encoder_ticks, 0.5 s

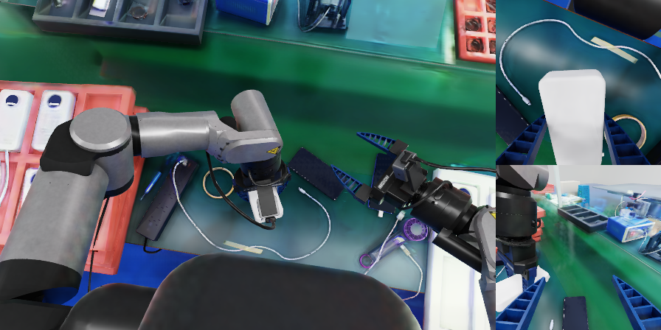R joints 4 -49 4 -97 56 -50 -2, 373 -191 233, 51 81 -28, 85 -53 1, 90. L joints -72 23 -81 -74 -92 -72 7, 283 -20 96, -29 -11 -95, -35 94 0, 71. Camera 142 -3 948, 24 3 -97, 14 -99 0
2097,1491,2097,943,2686,1483,2023,90,1224,2313,1131,1211,1004,1234,2123,71

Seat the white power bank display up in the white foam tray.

2088,1529,2132,922,2666,1406,1970,89,1249,2380,1202,1290,1213,1208,2170,30
